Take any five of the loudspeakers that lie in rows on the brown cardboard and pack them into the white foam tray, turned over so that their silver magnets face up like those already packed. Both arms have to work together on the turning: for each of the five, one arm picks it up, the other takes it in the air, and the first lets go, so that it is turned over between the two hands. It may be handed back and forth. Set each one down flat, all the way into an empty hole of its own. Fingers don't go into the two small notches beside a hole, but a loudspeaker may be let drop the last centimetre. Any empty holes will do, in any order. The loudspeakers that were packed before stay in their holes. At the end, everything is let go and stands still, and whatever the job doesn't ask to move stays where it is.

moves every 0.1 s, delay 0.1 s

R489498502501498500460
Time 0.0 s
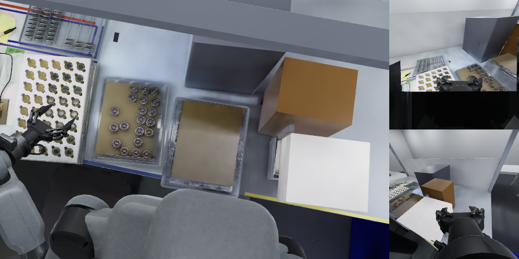C579 R648741264476558578596501528090e600718146 L394779316541559570586502448090e402755188

R479496505501495501460
R463492509503492501460e495486491
R453491511503490501479e494482488
R444493509502489501491
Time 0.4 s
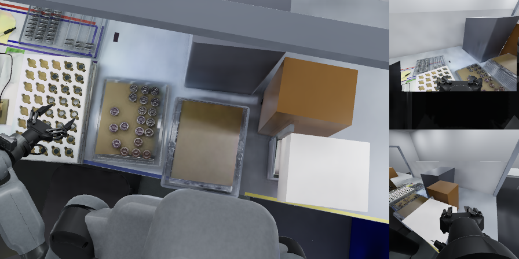C579 R638738267470555578593501536046e599716145 L394779316541559570586502448090e402755188

R441491511503488501500
R439489513504487502500e497486493
R439488513504487502500e500481494
R439492511502486501500
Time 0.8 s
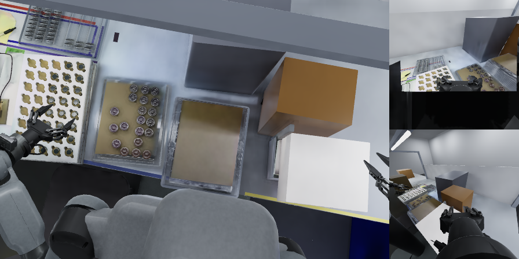C579 R614734271456550574586500551041e597713142 L394779316541559570586502448090e402755188

R438491513502485501500
R437491515502483501500e516487509
R437491515502482500500e523483514
R437494514500480500500
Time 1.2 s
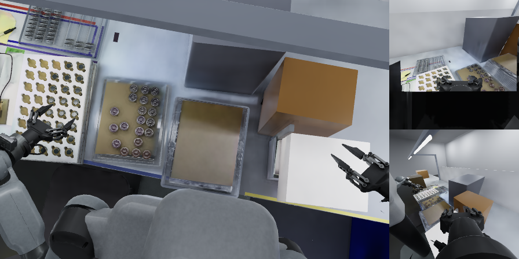C579 R591730276440547565574499568041e601708144 L394779316541559570586502448090e402755188

R437493514499479500500
R437493515500479500500
R436492516500478500500
R436493515500478500500e541481553
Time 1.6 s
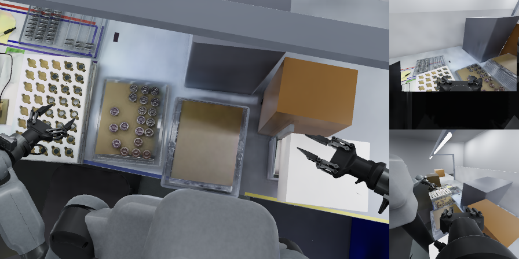C579 R567727281425547547553500585041e614703157 L394779316541559570586502448090e402755188

R436493515500478499500
R437500512499481498500
R438505511499484498500
R440516509498489497500
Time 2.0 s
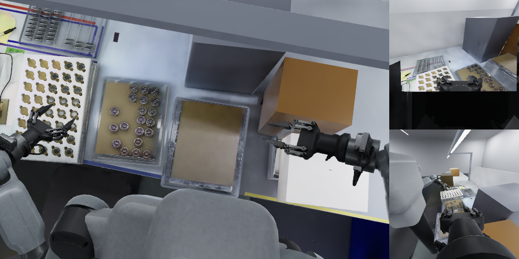C579 R543725287416547527530499595041e627697178 L394779316541559570586502448090e402755188

R443525507498493496500
R444533503498496495500
R446537502497499495500
R446539501497500495500
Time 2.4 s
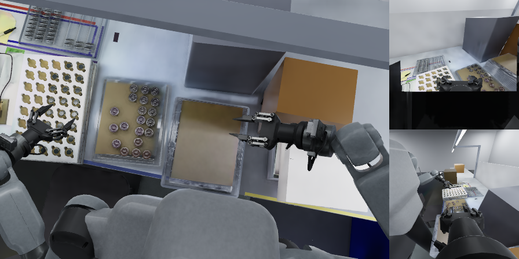C579 R522735292418553522525498597041e632691198 L394779316541559570586502448090e402755188

R446540500497499495500
R445540499497499494500
R445540499497499494500
R446541496497498494500
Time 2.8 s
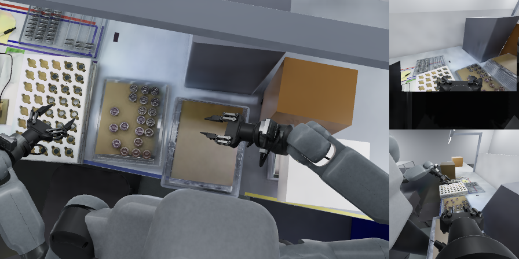C579 R503750295423560524528498596041e631689221 L394779316541559570586502448090e402755188

R448544495496498494500
R451546492496497494500
R454549490497495494500e464508574
R456551488497494494500e458508569
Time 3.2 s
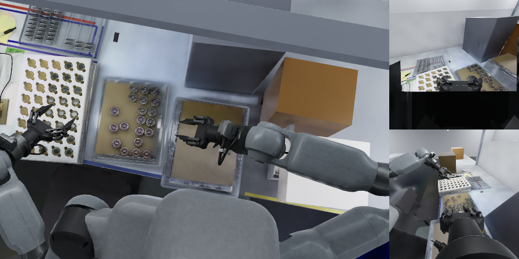C579 R485766296429566522528498596041e622692249 L394779316541559570586502448090e402755188

R459553488497494492500
R460553488497495493500
R461554488497495494500
R467553490497496495500e453520539
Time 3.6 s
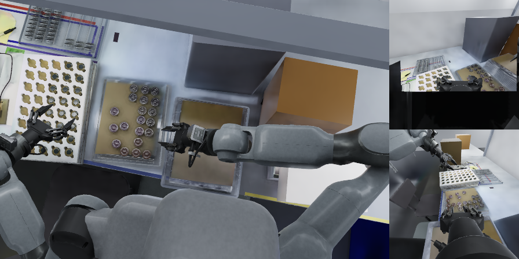C579 R470786293434574516522498597041e606698272 L394779316541559570586502448090e402755188

R472550493498497497500e457517531
R481541496
R487533498
R493518499
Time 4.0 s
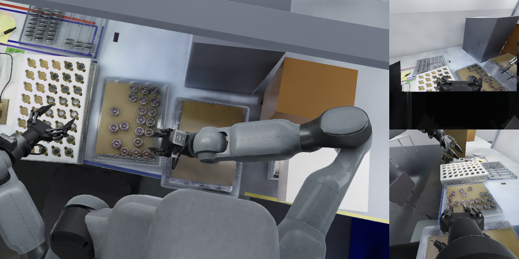C579 R461804291436576513519500598041e592705282 L394779316541559570586502448090e402755188

R498507499
hold
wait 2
R494506502
R488512504
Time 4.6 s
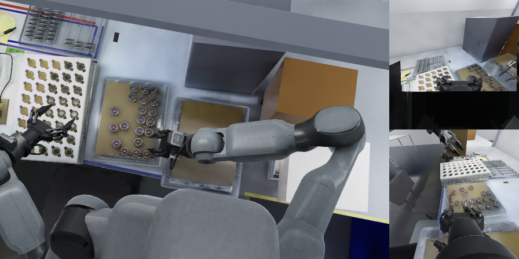C579 R459807291437576513519500598041e589708283 L394779316541559570586502448090e402755188

R481516505500500499500
R479518505
R479516504
R482515504
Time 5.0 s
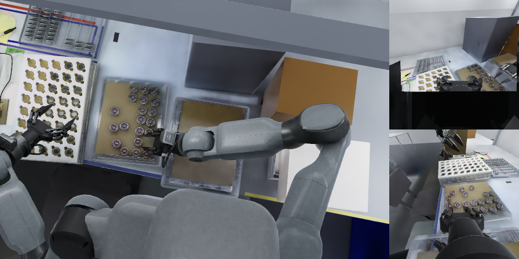C579 R453813293437577513519499598041e582712285 L394779316541559570586502448090e402755188

R485511503
R488508502
R492505500
R494503500
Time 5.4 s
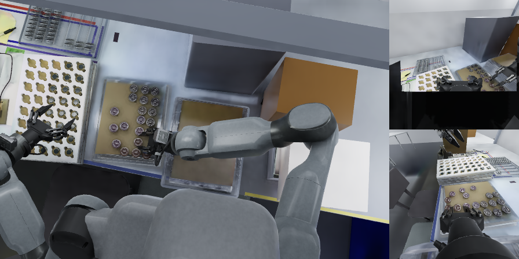C579 R448817295438577513520499598041e577715287 L394779316541559570586502448090e402755188

R497501500
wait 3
R499501499
R499503499
R499504499
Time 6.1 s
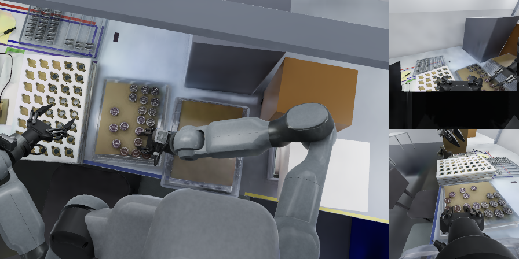C579 R447818295437577513519499598041e576716287 L394779316541559570586502448090e402755188

R500505499
R500505498
R501505498e502509496
R500505499e503510495
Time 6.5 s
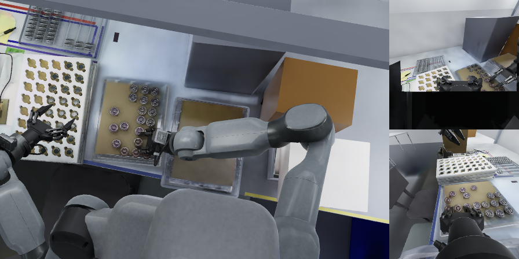C579 R447819295437577513519499598041e576717286 L394779316541559570586502448090e402755188

R501505500
R501504500
R501504500
R501504500
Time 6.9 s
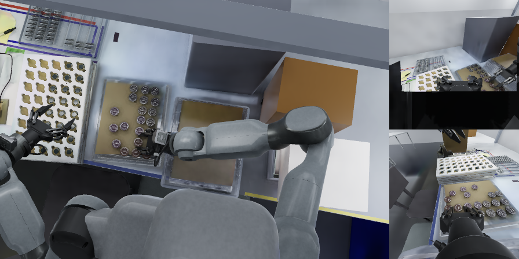C579 R447821294437577513519499598041e576720285 L394779316541559570586502448090e402755188

R501505499
R500505499
R500505499
R500505499e501508496
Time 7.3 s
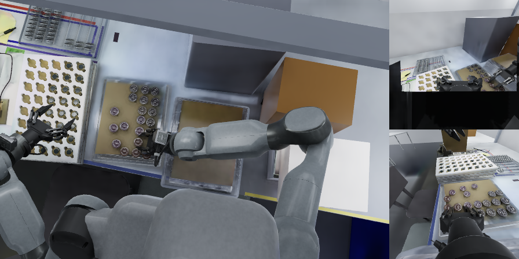C579 R447822295437577513520499598041e576721285 L394779316541559570586502448090e402755188

R501506498e502509495
R500500500500500500500
R500500500
hold
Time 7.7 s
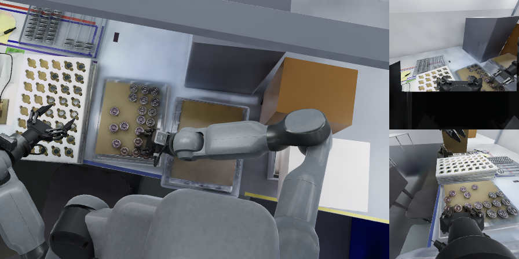C579 R446822295436576513519499598041e576723284 L394779316541559570586502448090e402755188

hold
R501500500
R501499500
R501499500500500500460
R500499500500500500460
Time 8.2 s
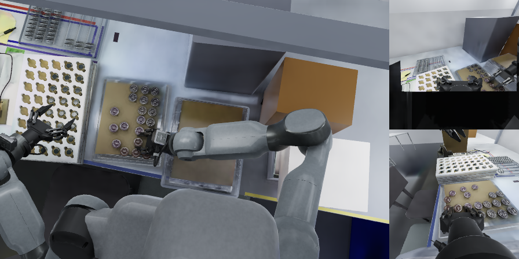C579 R446822295437576513519499598036e576723284 L394779316541559570586502448090e402755188

R500499500500500500470
R500499500500500500470
R500500500500500500470
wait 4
R500494500 L503496496502501499460
R500489500 L507492491504502497460
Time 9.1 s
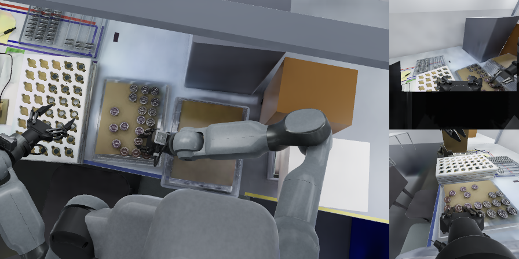C579 R446822295437576513519499598031e576722284 L394779316541558570585502448085e402755187

R499479501498501502490 L510488486505503496467e504489480
R499473501496502503490 L510487485506503496486e501484476
R498465502492503505490 L511486481506503496500
R496460501489504507490 L514483479507503495500
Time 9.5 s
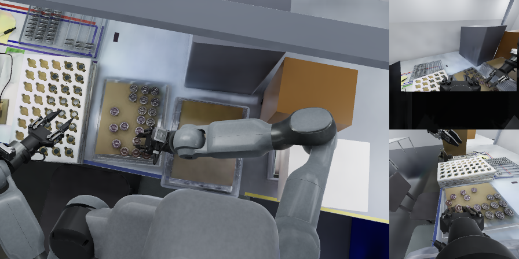C579 R446814294435575510520505598031e579719284 L399774311547550572583502444047e404752181

R495456504485507510490 L516480477509504494500e512485474
R494455503482508512490 L517478476510505493500e509479472
R494454504481508513490e517491493 L517481473509505493500
R494455504481508513490e515491494 L518479473510505493500
